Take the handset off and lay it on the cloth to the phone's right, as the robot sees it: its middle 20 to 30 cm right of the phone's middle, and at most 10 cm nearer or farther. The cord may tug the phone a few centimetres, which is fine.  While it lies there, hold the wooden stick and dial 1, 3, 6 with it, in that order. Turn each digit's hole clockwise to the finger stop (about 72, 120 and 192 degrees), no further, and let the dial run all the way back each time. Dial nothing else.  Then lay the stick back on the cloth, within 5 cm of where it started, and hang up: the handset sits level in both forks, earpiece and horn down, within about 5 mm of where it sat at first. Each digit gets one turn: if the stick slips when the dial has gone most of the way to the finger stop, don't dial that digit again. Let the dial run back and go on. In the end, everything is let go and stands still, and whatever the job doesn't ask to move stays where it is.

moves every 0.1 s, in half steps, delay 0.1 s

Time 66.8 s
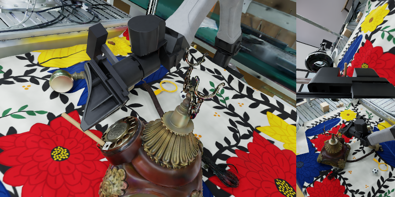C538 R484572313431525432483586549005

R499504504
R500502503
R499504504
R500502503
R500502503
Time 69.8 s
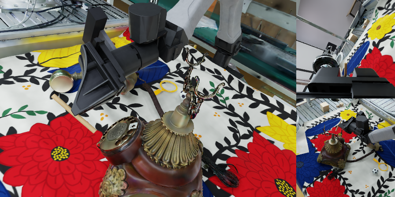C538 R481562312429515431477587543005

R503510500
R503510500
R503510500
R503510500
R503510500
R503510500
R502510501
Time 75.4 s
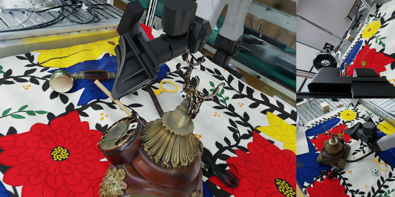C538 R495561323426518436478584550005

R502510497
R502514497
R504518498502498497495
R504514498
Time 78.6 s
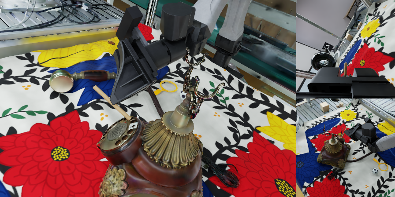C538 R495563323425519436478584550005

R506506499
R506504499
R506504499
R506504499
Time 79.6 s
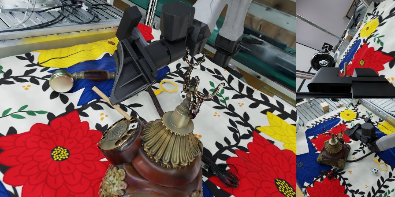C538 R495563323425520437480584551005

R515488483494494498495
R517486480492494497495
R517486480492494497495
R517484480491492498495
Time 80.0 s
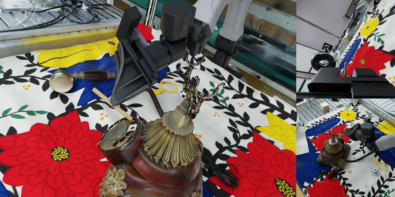C538 R495563322426521437481585550005

R514482481491492498495
R514482481490492497495
R513482479490492500495
R513482479490492500495
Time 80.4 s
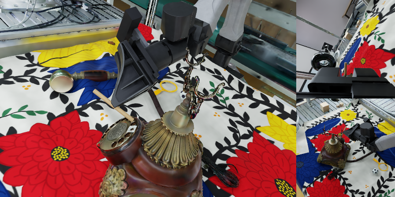C538 R496563321426522437483585549005

R513482479490492500495
R511482481490492500495
R510482483492492501495
R510484483492492501495
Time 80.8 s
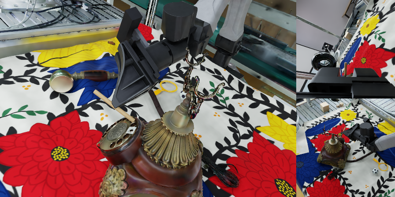C538 R496563321426522436483586549005

R510484483492492501495
R509484484492494501495
R509484484492494501495
R509484484493494502495
R508486486493494502495
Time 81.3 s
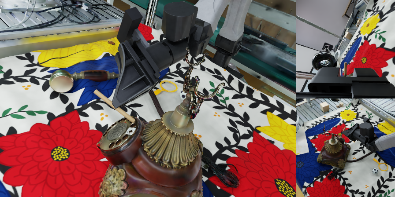C538 R496563320426522436484586548005

R507486488493494502495
R505488489493494502495
R506490492495496504495
R505490494496496502495
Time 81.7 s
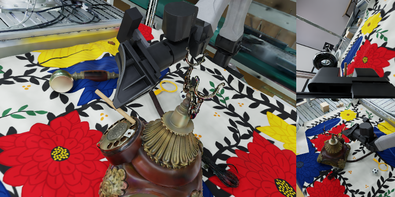C538 R497562319427521435483587547005

R504492495
R504492495
R502492497
R501494498
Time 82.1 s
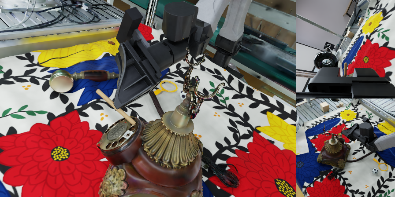C538 R497562319428520434482587546005

R501494498
R501494498
R501494498
R500494500
R500496500
R500496500
R500496500
R500496500
R500496500
R500496500
R500496500
hold
R500496497499500502495
R502494494499498504495
R502492491
R501492486499498504495
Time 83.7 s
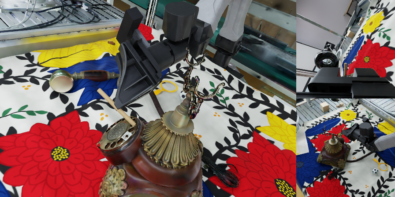C538 R497561318428520433482587546005

R497492483501498506495
R494494478500498507495
R491496481501498506495
R489500485502498507495
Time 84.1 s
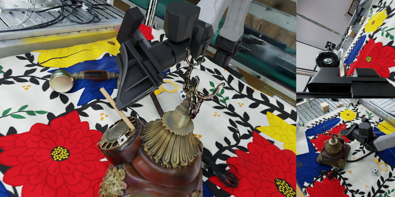C538 R498561316429518432480587545005

R487504488502500507494
R485504489502500507494
R484504491502502507495
R486504495504502505494
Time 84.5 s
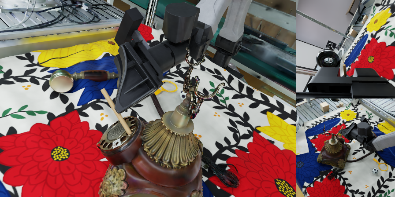C538 R498560315430518431479587544005

R486504495504502505494
R487502498502502504494
R487502498
R488502499
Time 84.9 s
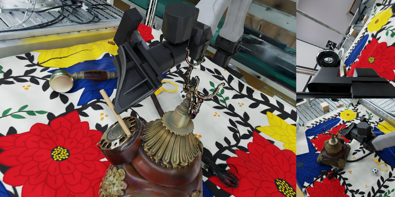C538 R497560314430517431478587544005

R490502500
R492502504
R492502504
R494500505
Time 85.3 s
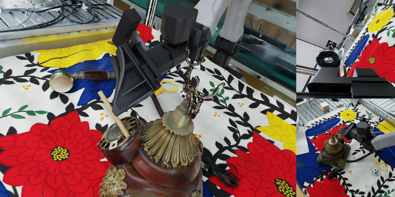C538 R497561313430517431477586545005

R494500505
R494500505
R494500505
R494500505
R495500504
R495500504
R494500505
R495500504
R493502502502504501494
R494506501
R491506498503504502494
R489508495503504502494
R488510496505504504494
R487510498505504504494
R487510498505504504494
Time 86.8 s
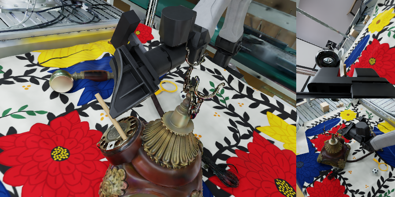C538 R496562312430517431476586545005

R486510499505504504494
R484510501505504504495
R484510501505504504495
R483510503
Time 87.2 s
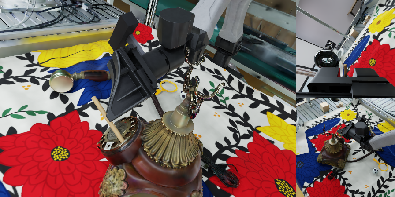C538 R495563311429517431475585547005

R482510504
R484510505
R482508507
R484508508
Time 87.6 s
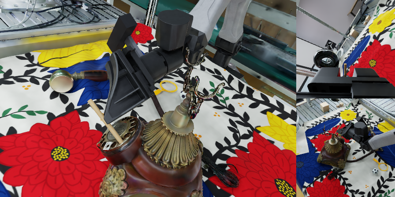C538 R494563311429516431474584547005

R486508509
R486508509
R486508509
R486508509
R487506511
R488506509
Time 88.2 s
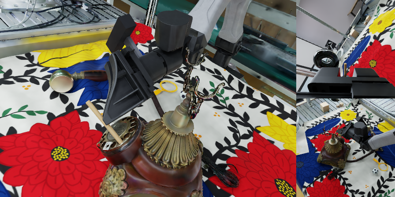C538 R494563310429516431473584547005

R490506510
R491506508
R494506508
R495506506
R495506506
R495506506
R496506505
R496506505
R496506505
R496504505
R498504503
R499504504
R498504503
R498504503
R499504504
R499504504
R498504503
R498504503
R499504504
R500504503
R496504502
R494504501503502502495
R490506500
R487508501
R483510500
R483512500506502502495
R482512501506502502495
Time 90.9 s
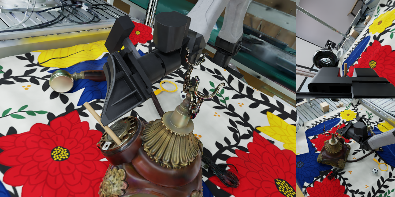C538 R493564310429516431473584548005

R483514503506502502495
R483514503506504502495
R484514505506504502495
R485514507506504502495
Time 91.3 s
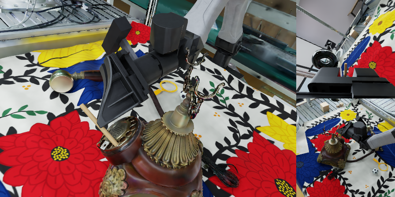C538 R491565310429516431472583548005

R487512508506504502495
R488512506506504502495
R491510506506502502495
R495508504
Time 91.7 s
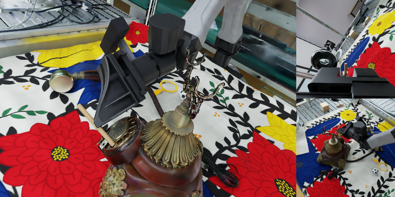C538 R490566310429516432473583549005

R496508502
R498508503
R499508502
R499506502
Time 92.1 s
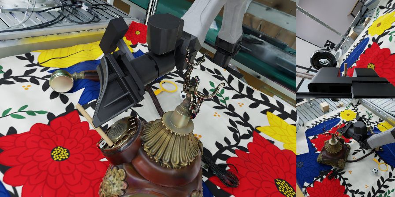C538 R490566310429516432472582549005

R499506502
R499506502
R499506502
R499506502
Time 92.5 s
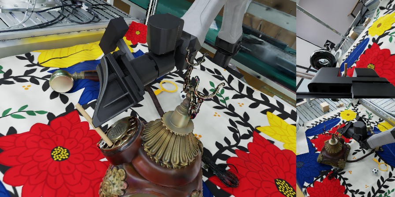C538 R489566310428516432471582550005

R502506501
R502504501
R502504501
R502504501
R502504501
R502504501
R502508501
R500512500502500497495
R498516503504502495495
R494518508504502495495
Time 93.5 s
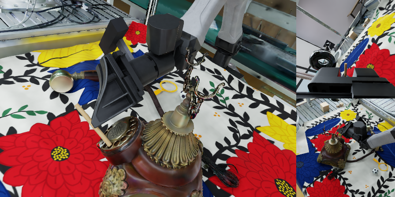C538 R489566310428517433472582551005

R493520510
R492520511502502497495
R491520513
R492518511502502497495
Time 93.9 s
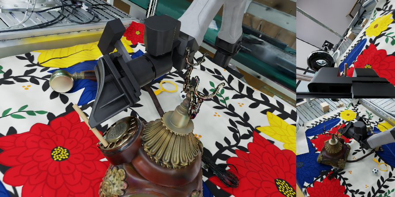C538 R488568312427518434473581552005

R494514508
R498510506500500497495
R499508502
R498510503
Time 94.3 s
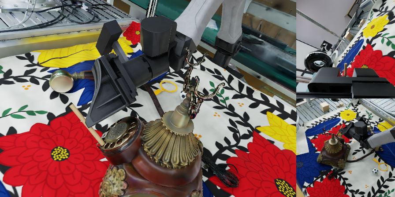C538 R486570313426520435475581553005

R499508502
R500508503
R503506500
R503506500
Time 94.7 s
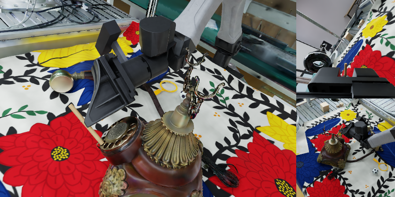C538 R486570314426520436475581554005

R504506498
R504506498
R503506500
R504506498
R504506498
R504504498
R504504498
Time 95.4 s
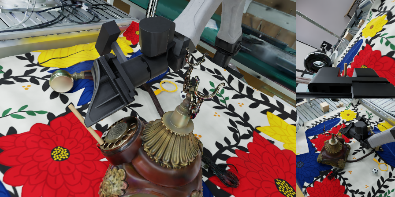C538 R486570314426520436476581553005

R503504500
R503504500
R499492494499500502495
R496482492498500503495
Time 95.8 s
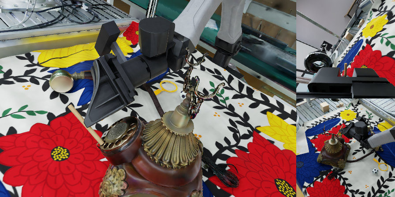C538 R486570314427520435475581553005

R493468490495500506495
R491454486491500508495
R487442483489500512495
R486430482488500513495
R487430483488500513495
R489434485488500513495
R489438487489500512495
R489438487489500512495
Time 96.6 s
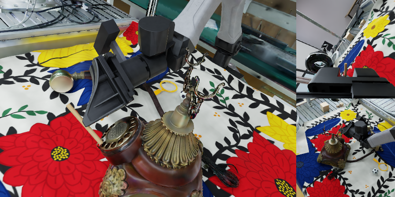C538 R485569313426519435475582552005

R489438487489500512495
R489438487489500512495
R491442488490500510495
R494452491491500508495
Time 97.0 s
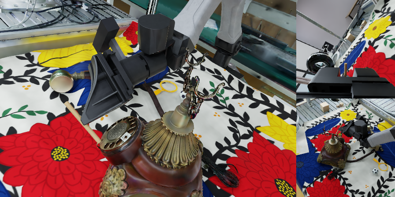C538 R484567312426517435474582551005

R499462494492500507495
R500466497495500506495
R500468497495500506495
R500470497495500506495
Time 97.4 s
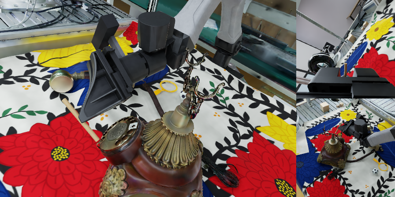C538 R484565312426515434473582550005

R501472498495500504495
R501476498495500504495
R501484498
hold
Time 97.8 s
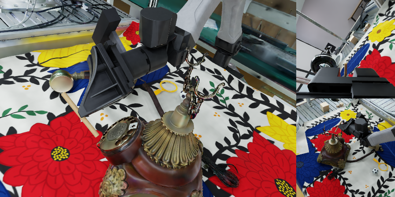C538 R483562312426512434471583548005

R503508500
R503512500
R503510500
R502512501
R502510501
R502510501
R502510501
R500510503
R500510503
R485520514520502497495
R470530528535502496495
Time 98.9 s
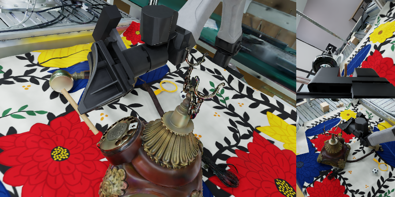C538 R483561312426511434470583548005

R456540540549502494495
R443540550556502494495
R443546557562500493495
R449556559566500491495
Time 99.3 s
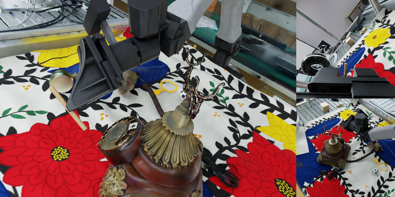C538 R477562315425522438471573562005

R457572558568498488495
R461586560569498486495
R463606564572498483495
R462626572577500480495
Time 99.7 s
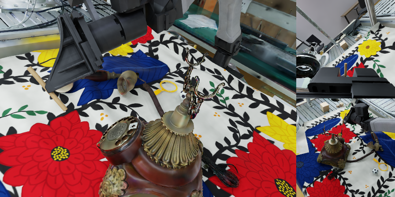C538 R467558320423533445469556577005

R464632576578502478495
R466626577578502478495
R469616576575502478495
R470610578574502480495
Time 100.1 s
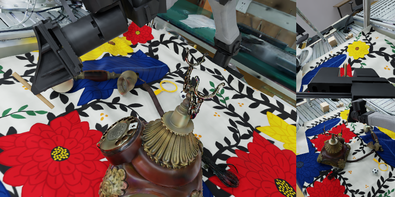C538 R459566326424549458471532590005

R481616573563502482495
R493624567551500481495
R507616555540500480495
R508608540529500481495
